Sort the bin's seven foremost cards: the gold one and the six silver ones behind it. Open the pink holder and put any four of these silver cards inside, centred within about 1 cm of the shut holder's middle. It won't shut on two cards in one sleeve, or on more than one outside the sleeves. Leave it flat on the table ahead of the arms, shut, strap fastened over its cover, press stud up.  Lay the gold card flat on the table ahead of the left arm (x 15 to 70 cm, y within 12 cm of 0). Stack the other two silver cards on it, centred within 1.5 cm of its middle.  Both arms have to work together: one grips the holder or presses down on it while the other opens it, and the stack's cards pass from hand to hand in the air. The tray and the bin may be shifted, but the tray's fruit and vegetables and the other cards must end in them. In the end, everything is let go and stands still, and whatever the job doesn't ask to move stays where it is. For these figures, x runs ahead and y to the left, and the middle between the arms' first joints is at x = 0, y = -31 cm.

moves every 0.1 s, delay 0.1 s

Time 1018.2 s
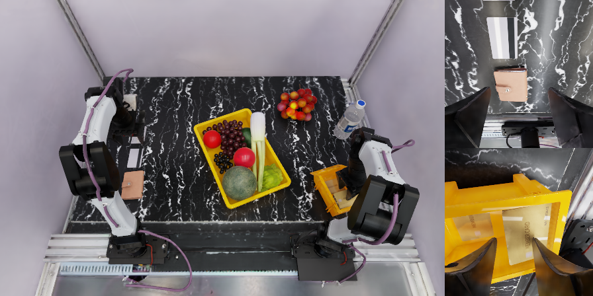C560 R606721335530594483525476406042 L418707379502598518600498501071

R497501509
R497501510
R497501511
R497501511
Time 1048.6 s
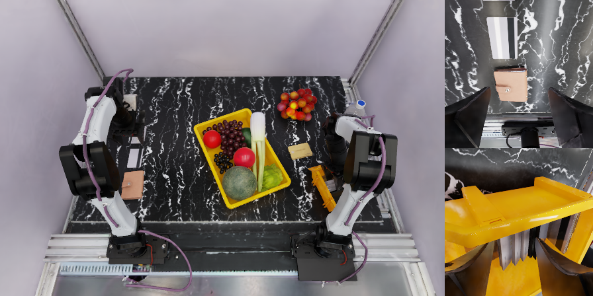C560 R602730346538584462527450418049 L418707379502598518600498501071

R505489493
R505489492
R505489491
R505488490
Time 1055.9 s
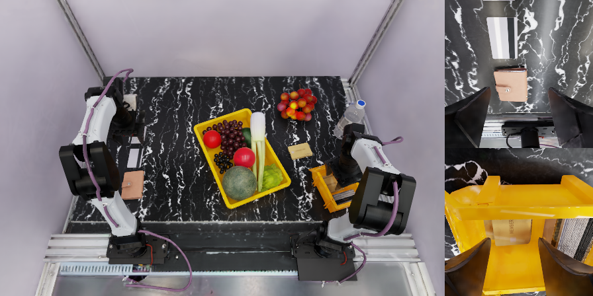C560 R600728349524597500531493405057 L418707379502598518600498501071

R501499502
R500500501
hold
hold
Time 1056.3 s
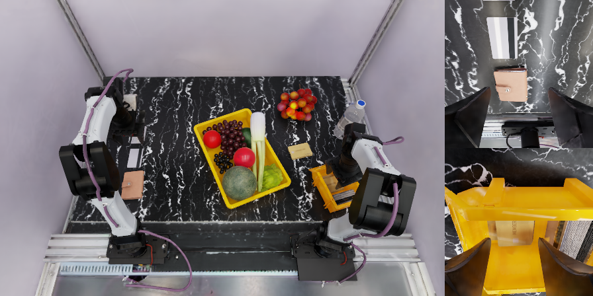C560 R601727349524597503531495405057 L418707379502598518600498501071

hold
R500506499
R499511498501500500500
R499515498502500500506
R500515499503500501506
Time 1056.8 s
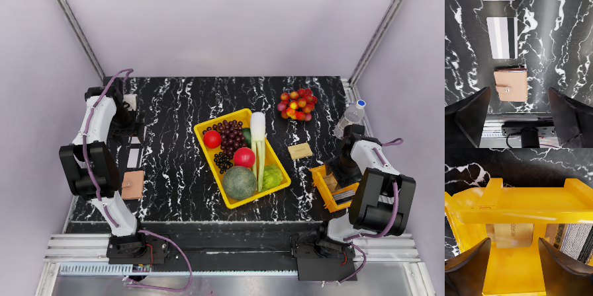C560 R600730348524597502531494405059 L418707379502598518600498501071

R501511504503500500505
R502507506503500500500
R502506506
R501508504
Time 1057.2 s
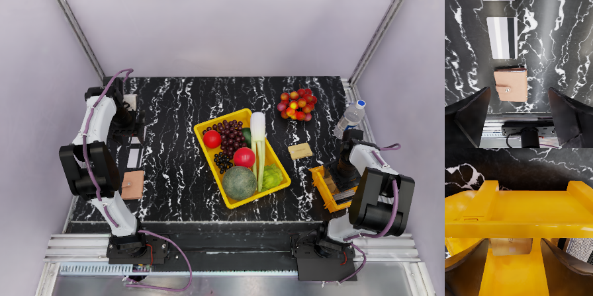C560 R600733348524597504531496405063 L418707379502598518600498501071

R500510502
R500510501
R500509500
R500508500
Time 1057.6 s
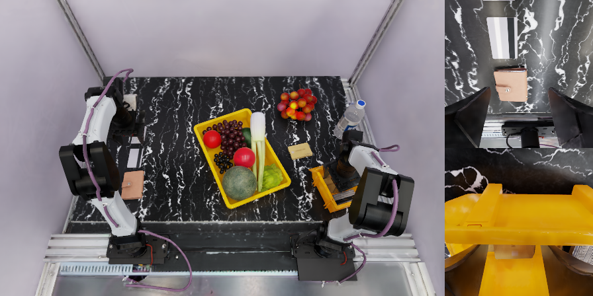C560 R601734349524597506532498405063 L418707379502598518600498501071

R500506500
R500506499
R499506499
R499505498
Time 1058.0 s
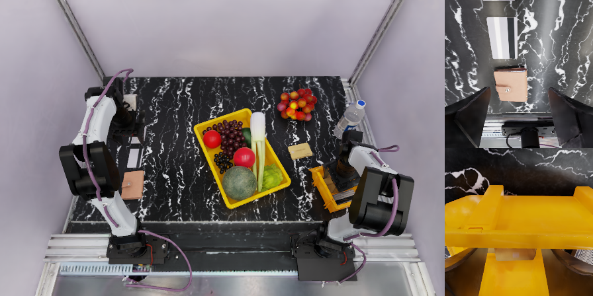C560 R601735349524597506532498405063 L418707379502598518600498501071

R499505498
R500502499
hold
hold
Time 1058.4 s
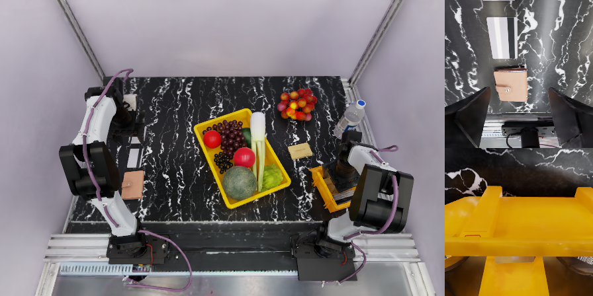C560 R601736349523597505532497405063 L418707379502598518600498501071

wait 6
R500500499500500500494
R500500499500500500494
R500500499500500500495
hold
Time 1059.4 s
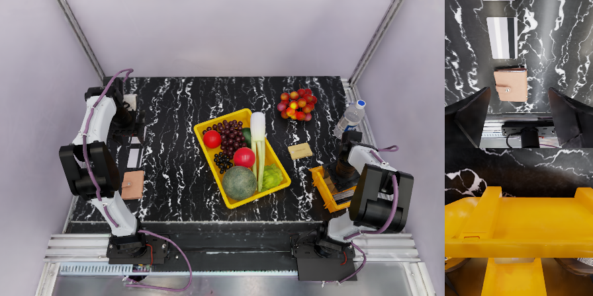C560 R601736349523597505531497405058 L418707379502598518600498501071

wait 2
R500500500500500500494
R500500500500500500494
R500500500500500500495
hold
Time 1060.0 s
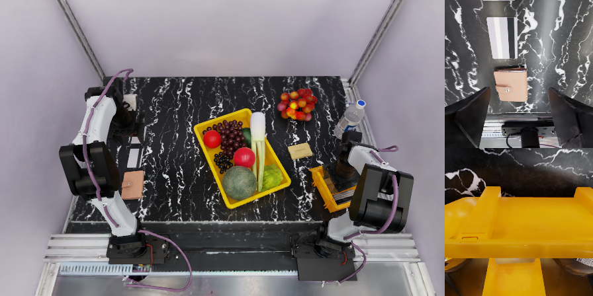C560 R601736349523597505531497405056 L418707379502598518600498501071

hold
R500500500500500500490
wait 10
R500495501
R499491502
R499486502
R499482504
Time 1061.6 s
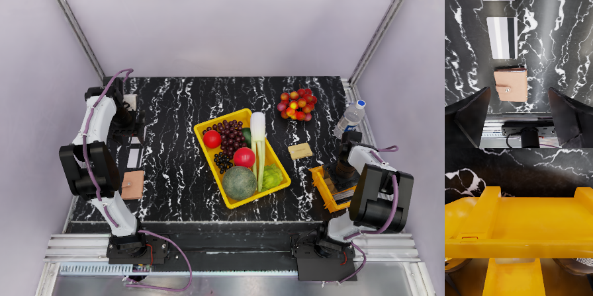C560 R601736348523597504531497405056 L418707379502598518600498501071

R500478507
R500475510503500499490
R500473512504500499490
R500473511504500498490
